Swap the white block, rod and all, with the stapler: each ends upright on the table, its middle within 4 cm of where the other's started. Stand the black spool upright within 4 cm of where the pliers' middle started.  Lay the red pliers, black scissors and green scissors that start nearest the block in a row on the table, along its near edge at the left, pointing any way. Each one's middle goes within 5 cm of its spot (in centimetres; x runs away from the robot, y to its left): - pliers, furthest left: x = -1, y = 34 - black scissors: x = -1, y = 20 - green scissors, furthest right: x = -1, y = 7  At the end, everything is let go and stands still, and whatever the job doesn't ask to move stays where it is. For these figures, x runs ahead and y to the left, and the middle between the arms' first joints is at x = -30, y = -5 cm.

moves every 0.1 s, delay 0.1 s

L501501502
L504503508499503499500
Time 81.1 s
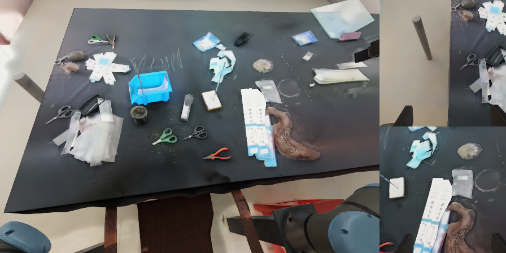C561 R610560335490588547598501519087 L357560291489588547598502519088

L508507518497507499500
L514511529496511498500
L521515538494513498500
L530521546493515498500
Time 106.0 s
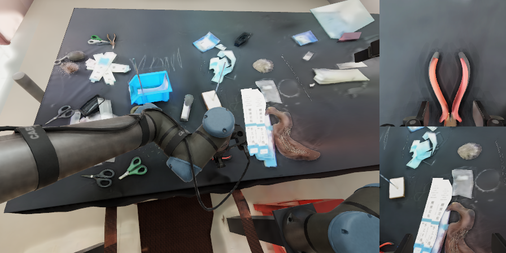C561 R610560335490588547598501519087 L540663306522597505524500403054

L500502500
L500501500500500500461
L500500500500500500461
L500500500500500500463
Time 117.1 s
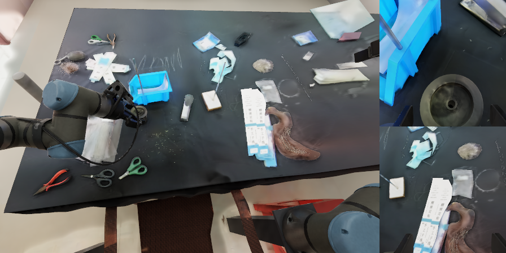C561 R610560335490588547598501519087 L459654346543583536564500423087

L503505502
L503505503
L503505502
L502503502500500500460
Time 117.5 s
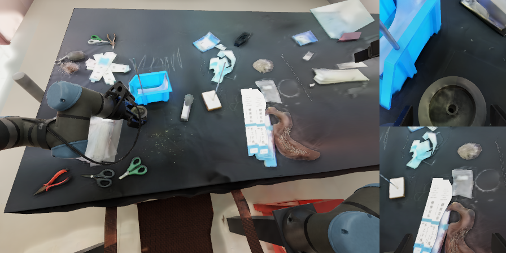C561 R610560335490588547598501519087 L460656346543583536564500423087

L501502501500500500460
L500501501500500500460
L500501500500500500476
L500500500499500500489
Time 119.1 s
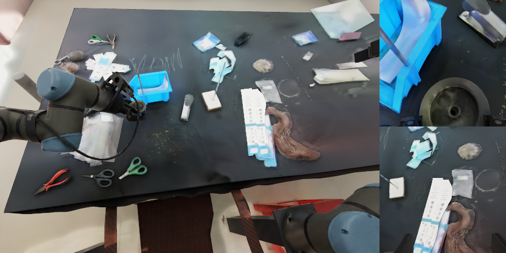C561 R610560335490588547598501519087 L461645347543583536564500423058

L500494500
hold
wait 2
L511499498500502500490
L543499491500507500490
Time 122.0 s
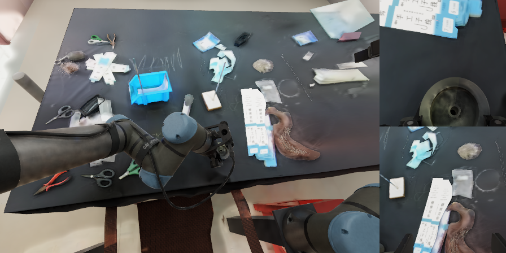C561 R610560335490588547598501519087 L543654306555583510517500402058

L500505500
L500503500500500500530
L500502500500500500530
L500501500500500500530
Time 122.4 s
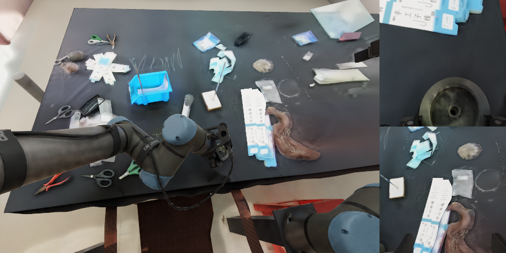C561 R610560335490588547598501519087 L543656306555583510517500402063

L500501500500500500519
L496496499500500500507
L493491499
L491486498
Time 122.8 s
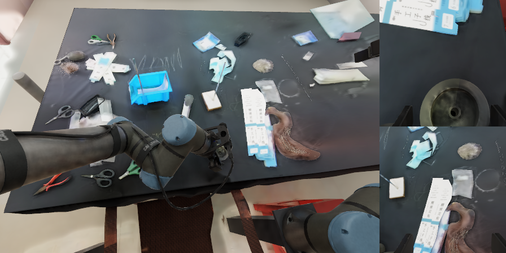C561 R610560335490588547598501519087 L542656306555583510517500402088

L491485499
L491485499
L491485499
L491485499
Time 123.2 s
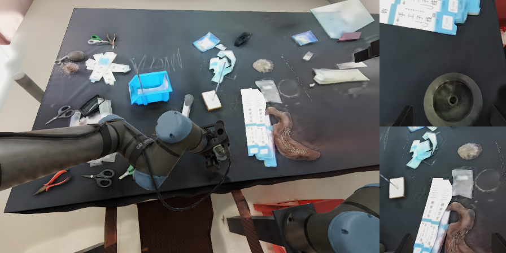C561 R610560335490588547598501519087 L539651306555583510517500402088

L491485498
L490485499
L491485498
L494490499
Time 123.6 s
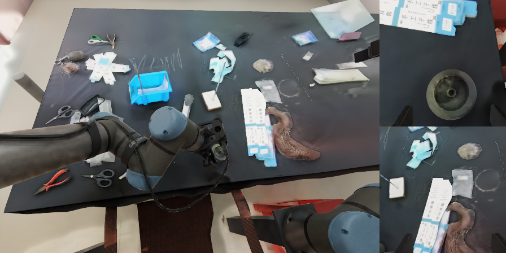C561 R610560335490588547598501519087 L536646305555583510517500402088

L498494499
L499498500
L499499500
L500498501
L500498501
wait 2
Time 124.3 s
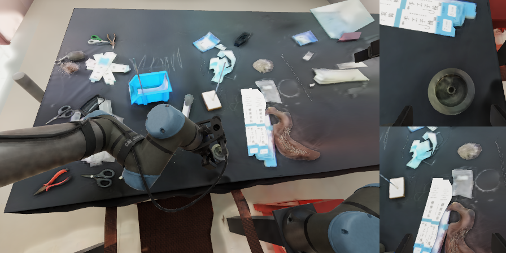C561 R610560335490588547598501519087 L535644305555583510517500402088

hold
hold
L500499502501502501500
L499496508503508504500
L498490515507515508500
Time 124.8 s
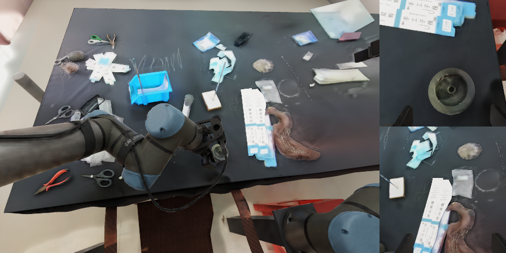C561 R610560335490588547598501519087 L535644305555583509516501401088

L496485520509520511500
L495482520510522511500
L495483517508521509500
L496487511506515506500
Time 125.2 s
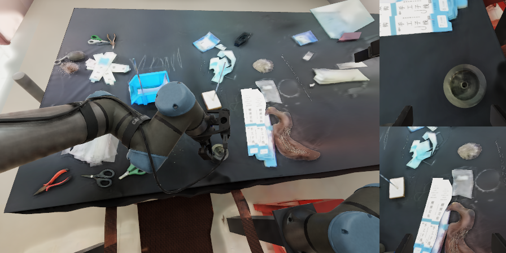C561 R610560335490588547598501519087 L534640311547588506494510401088

L498494505502507503500
L499498502
hold
hold
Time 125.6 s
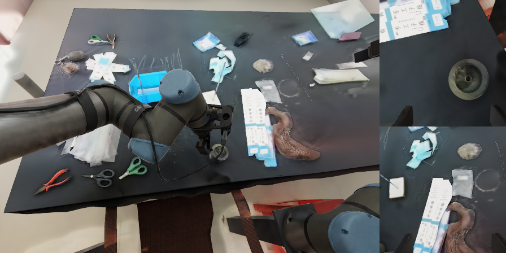C561 R610560335490588547598501519087 L533636314543590505481514403088

hold
L501502503502501501500
L502506511505504504500
L505511522510509508500
L507516533515514512500
L508520541518518516500
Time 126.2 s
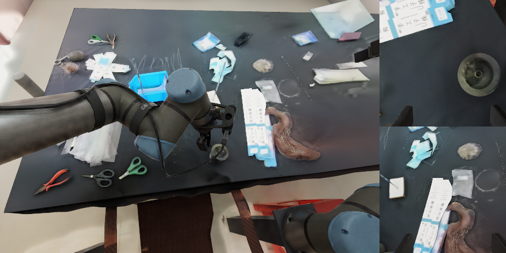C561 R610560335490588547598501519087 L533638319538592509473520406088

L509522548521521520500
L511522552522523523500
L512521552522525526500
L512519551521525528500
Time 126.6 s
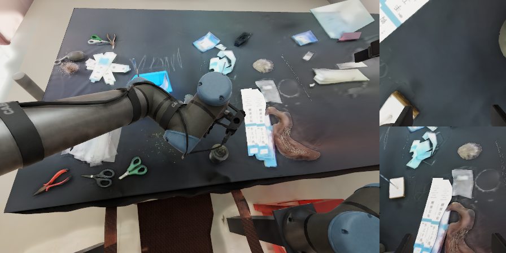C561 R610560335490588547598501519087 L536646337518595526443532424088

L512516547519524529500
L512513541518522529500
L512509535515520528500
L511507528513517526500
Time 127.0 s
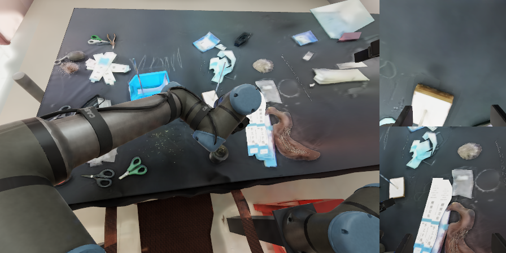C561 R610560335490588547598501519087 L541650354496588547415521452088

L510505521510514522500
L507503514508510517500
L505503508504506511500
L502502503502503505500
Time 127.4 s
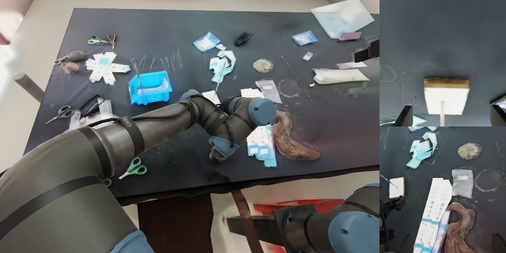C561 R610560335490588547598501519087 L544651361482579559405502469088

L501502500
L500502499
hold
hold
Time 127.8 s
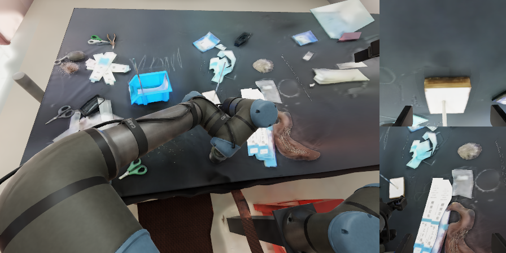C561 R610560335490588547598501519087 L544652362481578560404500470088

L501505502
L501510504
L500514506
L498515507
L497514509
L497514509
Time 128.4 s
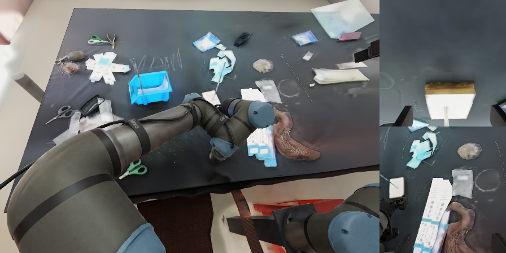C561 R610560335490588547598501519087 L544656364481578560404500470088

L497513510
L497514509
L497511508
L498508505
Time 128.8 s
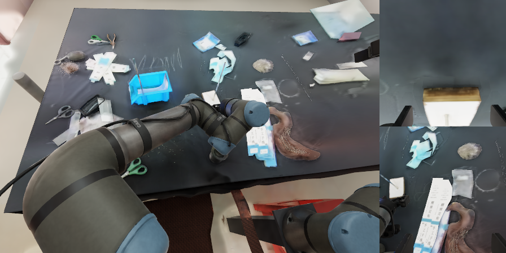C561 R610560335490588547598501519087 L543660367481578560404500470088

L498505504
L498505503
L498506503
L499506503
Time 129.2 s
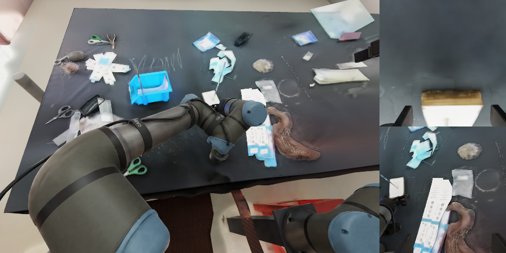C561 R610560335490588547598501519087 L543661368481578560404500470088

L499505503500500500471
L499504502500500500471
L499503501500500500472
L499503500500500500488
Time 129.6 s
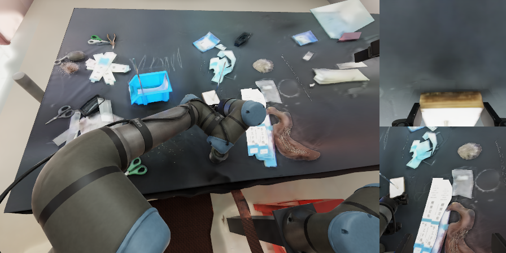C561 R610560335490588547598501519087 L543662369482578560404500471070

L499503500499500500490
L498503500499500500490
L498497500499500500490
L498492500
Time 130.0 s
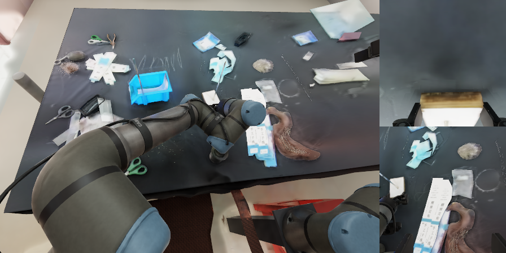C561 R610560335490588547598501519087 L543662369482578560404500471069

L499487500
L500482501
L500481501
L500481501
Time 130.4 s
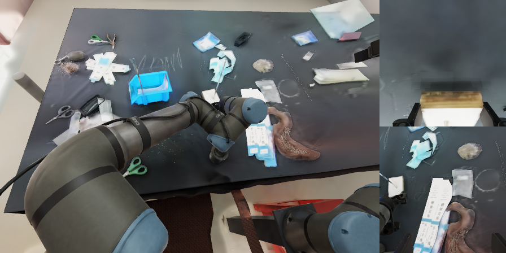C561 R610560335490588547598501519087 L542659369482578560404500471069

L500481501
L500481501
L500481501
L500481501
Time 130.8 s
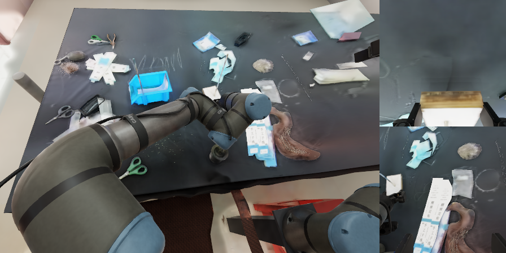C561 R610560335490588547598501519087 L542654369482578560404500471069

L500481501
L500481501
L500487501
L500492501
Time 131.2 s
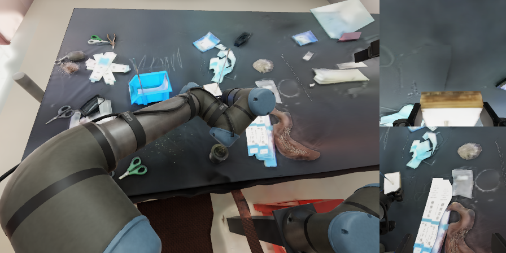C561 R610560335490588547598501519087 L542648369482578560404500471069

L500496501
L500496501
L500497500
hold
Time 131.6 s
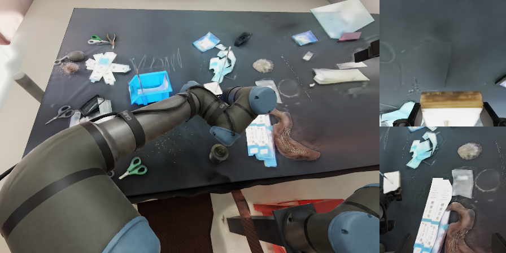C561 R610560335490588547598501519087 L542647369482578560404500471069

hold
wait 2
L498499499
L490495497
L478490494
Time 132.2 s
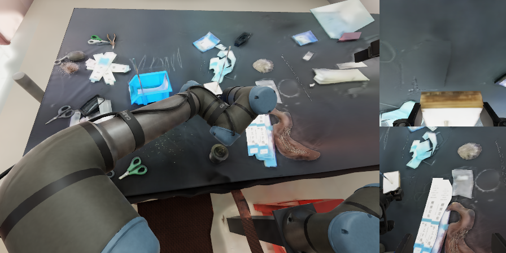C561 R610560335490588547598501519087 L542646368482578560404500471069

L465485490500499500490
L455481485
L447479478500498500490
L439478472
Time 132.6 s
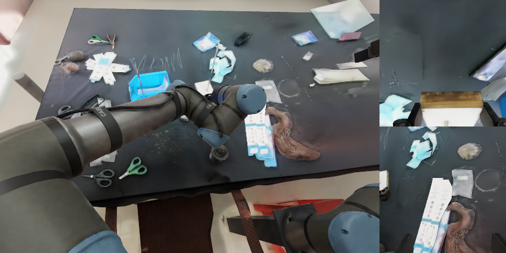C561 R610560335490588547598501519087 L529641364481578560405500470069

L433479465500498500490
L429481460
L429485455500498500490
L430489452
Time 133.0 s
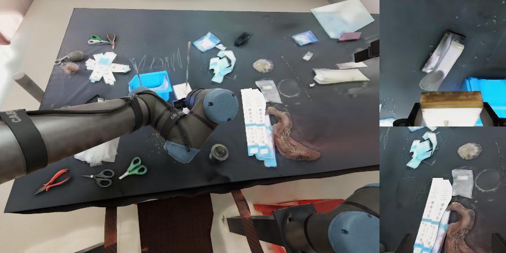C561 R610560335490588547598501519087 L505634351480578559405500468069

L435492452500498500490
L441495454
L452498460
L463500468500499500490
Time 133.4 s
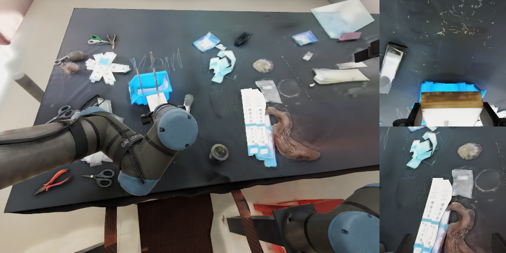C561 R610560335490588547598501519087 L484631336479578559406500466069

L478500480
L490501491
L498500498
hold
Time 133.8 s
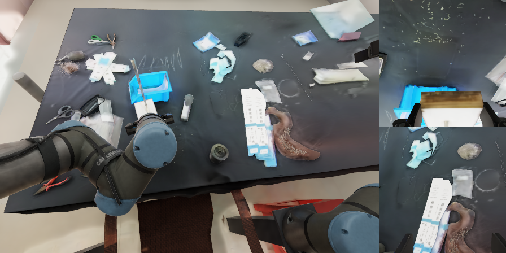C561 R610560335490588547598501519087 L475631327478578559406500465069

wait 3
R497501502
R487505509497501501500
R472511520494501502500
R455518530490502504500
R441526537488503504500
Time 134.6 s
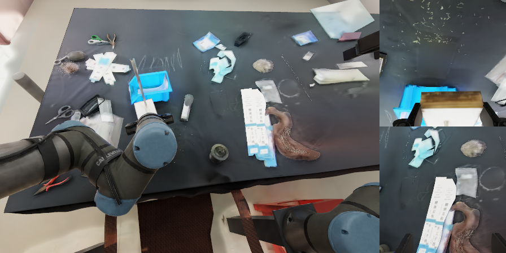C561 R604563339489590543598503518087 L474631327478578559406500465069

R428536541485504504500
R417546541483505504500
R409557539482506503500
R404567534481507502500
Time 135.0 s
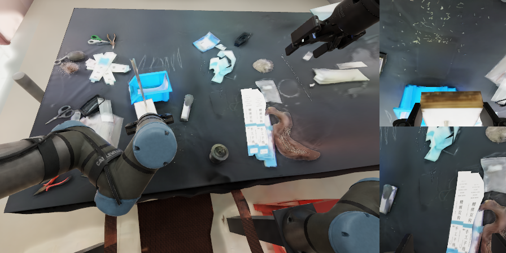C561 R582574351487595528599510513087 L474631327478578559406500465069

R402577527481508500500
R403584519481508498500
R407590510481509497500
R415591502482508496500
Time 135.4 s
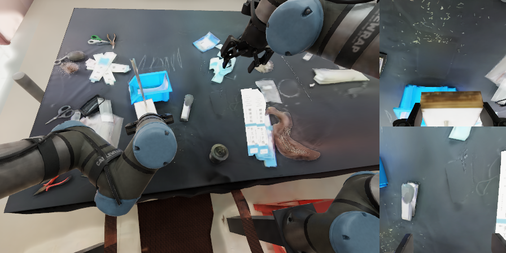C561 R542604362488599503599512499087 L474631327478578559406500465069

R424589494484508495500
R436581490487507494500
R450569488489506495500
R464554489492505496500
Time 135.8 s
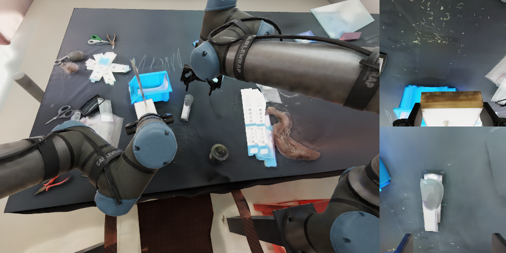C561 R516635360494599485599504487087 L474631327478578559406500465069

R478533492495503498500
R490515496
R497504499
hold
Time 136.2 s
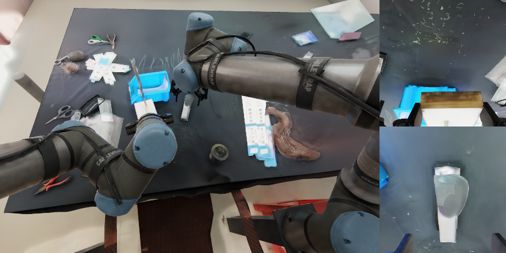C561 R509647357496598479599500483087 L474631327478578559406500465069

hold
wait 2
R499504500500500500474
R498509500500500500474
R498512499500500500476
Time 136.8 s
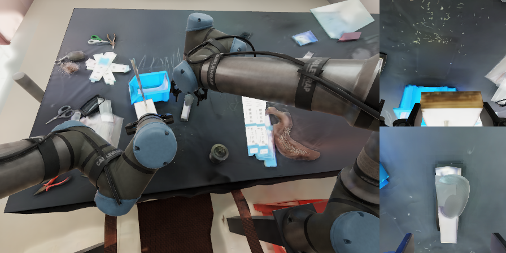C561 R508647357496598479599500483078 L474631327478578559406500465069

R500513498500500499492
R500513497
R500513497
R500511497
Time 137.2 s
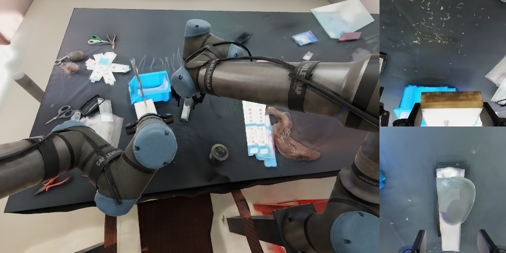C561 R508652357497598479599500483061 L474631327478578559406500465069

R501508498
R501506499
R501506499
R501506498
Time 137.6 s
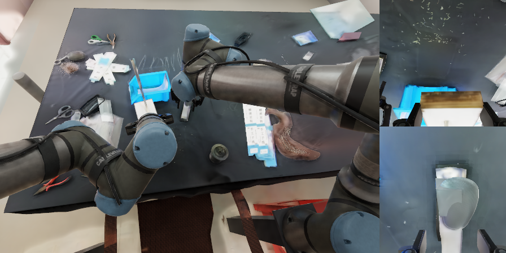C561 R508654356497598479599500483061 L474631327478578559406500465069

R501506498
R500506498
R500506499
R500506498
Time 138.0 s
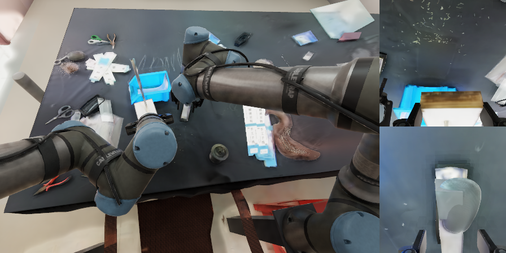C561 R508656356497598480599500483061 L474631327478578559406500465069

R501506498
R501506498
R501506498
R500505499500500500460
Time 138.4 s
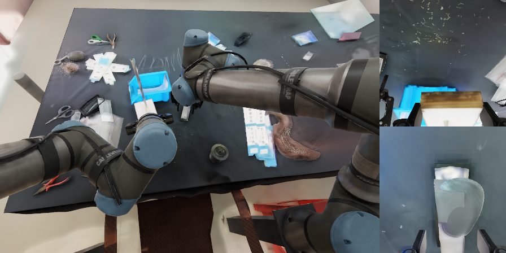C561 R508658355497598480599500483061 L474631327478578559406500465069

R501504499500500500460
R501502499500500500460
R501501499500500500470
R500500500500500500485
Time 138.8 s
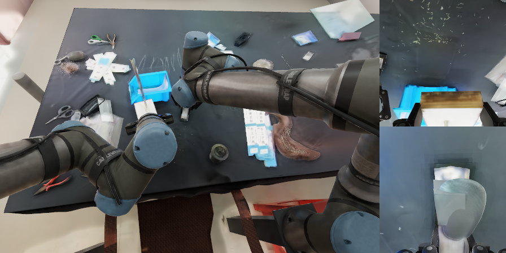C561 R508659355497598480599500483027 L474631327478578559406500465069

R501500500500500500488
R501495500500500500488
R501490500500500500488
R500485500
R499483501
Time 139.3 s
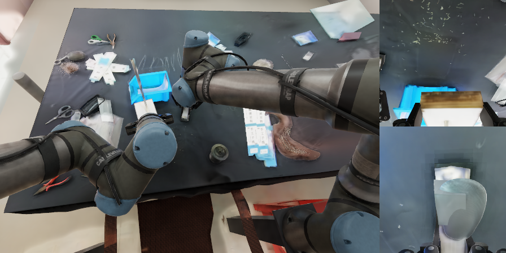C561 R508658355497598479599500483026 L474631327478578559406500465069

R499482501
R500482501
R499482501
R499483501
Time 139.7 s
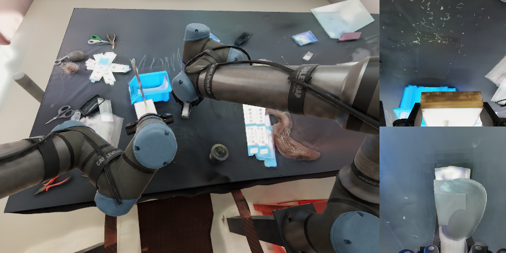C561 R508652355497598479599500483026 L474631327478578559406500465069

R499488501
R500494501
R500498500
R500498500
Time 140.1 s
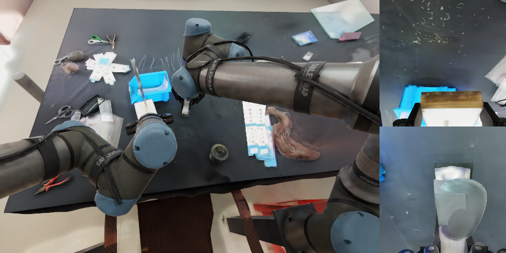C561 R508649355497598480599500483026 L474631327478578559406500465069

R500498500
R499498501
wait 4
R518499512500503500490
R559500537500509500490
R598500555500514500490
R595501548500513500490
R552500523500507500490
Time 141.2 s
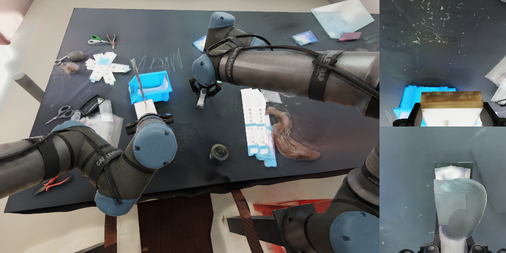C561 R529649368494598480596500472026 L474631327478578559406500465069

R515501506
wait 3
R500506500
R500510500
R500515499
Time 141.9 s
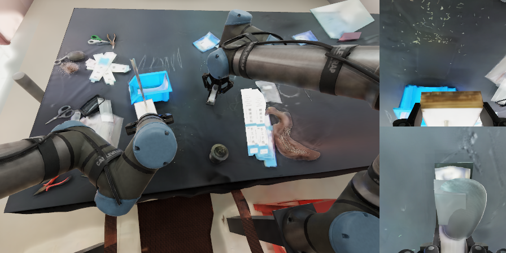C561 R538649372493598481595500469026 L474631327478578559406500465069

R501515499
R501516499
R501515499
R501514499
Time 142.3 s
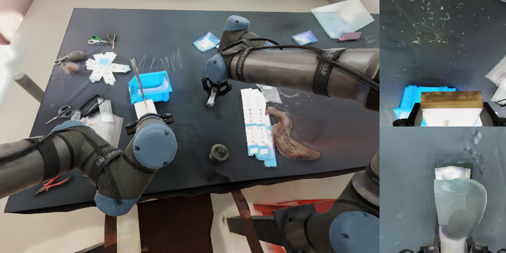C561 R538654372493598481595500469026 L474631327478578559406500465069

R500513499
R500509499
R501507499
R501504499499500500528
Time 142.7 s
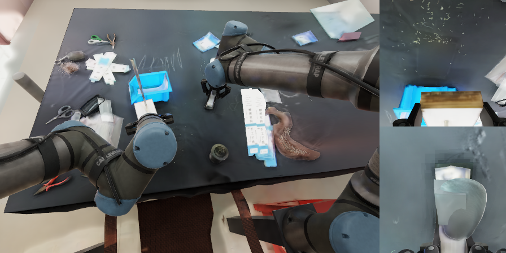C561 R538658372493598481595500469026 L474631327478578559406500465069

R501504499499500500528
R500503499499500500528
R500502500500500499517
R501496501500500499505
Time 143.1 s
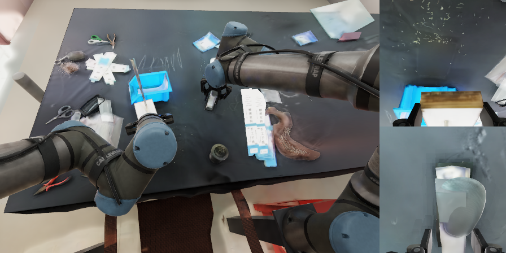C561 R538658372493598480595500469051 L474631327478578559406500465069

R501490502
R501485503
R501484504
R501484503
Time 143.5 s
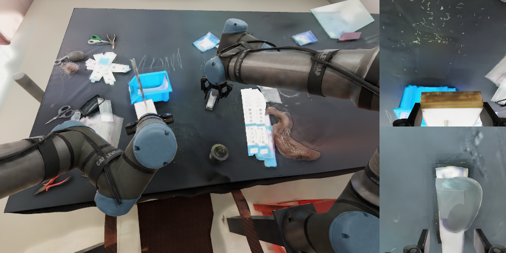C561 R538655373494598480595499469054 L474631327478578559406500465069

R501483503
R501483503500500501534
R501483503500500501534
R500484502500500501532
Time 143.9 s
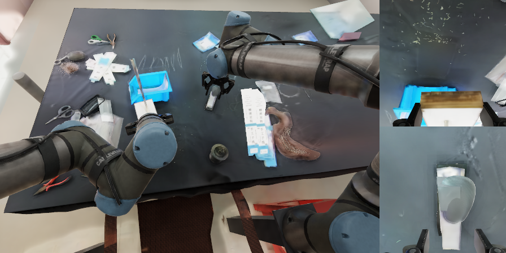C561 R538650374494598480595500469061 L474631327478578559406500465069

R500483501500500500519
R500483501500500500507
R500483501
R500483502
